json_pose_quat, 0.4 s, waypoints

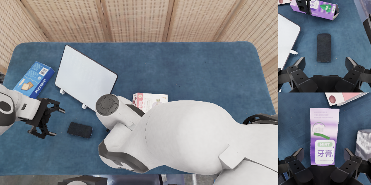R 305 103 38, 0 0 -100, -38 -92 0, 85. L 287 339 132, -6 -42 -91, -99 15 0, 85. Camera 152 1 841, 39 3 -92, 8 -100 0
{"right": {"position": [0.305, 0.103, 0.038], "rotation": [0.002, 0.981, -0.195, -0.002], "gripper": 0.085}, "left": {"position": [0.287, 0.339, 0.132], "rotation": [0.163, 0.637, -0.740, 0.143], "gripper": 0.085}}

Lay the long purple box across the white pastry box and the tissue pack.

{"right": {"position": [0.304, 0.107, 0.027], "rotation": [-0.001, 0.978, -0.208, -0.003], "gripper": 0.073}}
